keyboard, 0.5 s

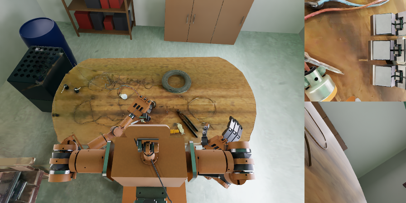R 416 1164 519, 3 36 93, -100 1 3, 114, tips -129 -30 147, -227 -163 110, -203 -195 108, -176 -221 95. L -62 1248 660, 8 99 -12, -15 13 98, 34, tips -135 62 126, -130 103 125, -106 129 125, -81 152 113. Camera 1283, -2 85 53, 100 3 0

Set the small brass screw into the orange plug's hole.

L> f2 w2 x1
